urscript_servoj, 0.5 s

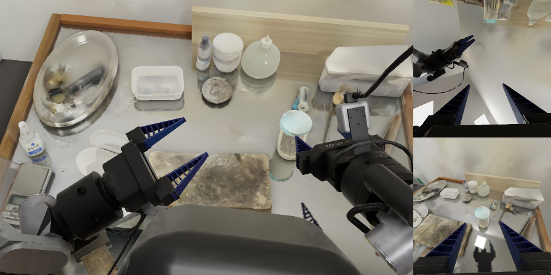R joints -24 -55 6 -138 -40 71 -58, 467 -180 166, 82 31 -48, 36 -93 0, 80. L joints -63 72 -97 -117 -100 58 99, 399 39 216, 55 -79 26, 84 53 -14, 81. Camera 2 -4 851, 54 2 -84, 9 -100 3
servoj([-0.4269, -0.9524, 0.1102, -2.4121, -0.6901, 1.2364, -1.0040]) # right
rq_move(58) # right
servoj([-1.1045, 1.2494, -1.6863, -2.0442, -1.7521, 1.0186, 1.7290]) # left
rq_move(56) # left

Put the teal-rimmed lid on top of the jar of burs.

servoj([-0.4223, -0.9561, 0.1033, -2.4212, -0.6933, 1.2401, -1.0005]) # right
rq_move(56) # right
